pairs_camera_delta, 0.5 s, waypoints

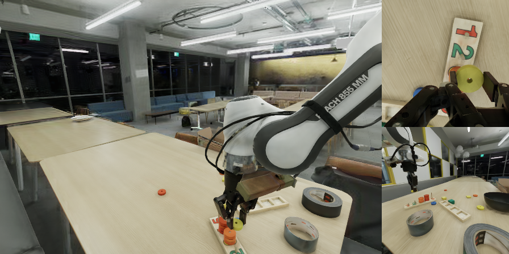R 127 265 518, 3 97 25, -91 12 -39, 36. Camera 500, -2 -97 -25

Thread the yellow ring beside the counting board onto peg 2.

position x=+3 y=+41 z=+2 rotation rx=+0.2 ry=+1.2 rz=+0.8 grip=-36
